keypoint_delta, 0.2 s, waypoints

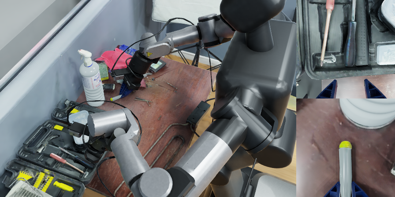R -127 1119 941, -48 84 -24, -44 0 90, 12. L -203 991 551, -34 93 13, 36 0 93, 32. Camera 1131, 0 77 63, 100 0 0

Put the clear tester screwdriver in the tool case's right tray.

R494497498495500511506500489 L500500500501500504498500496
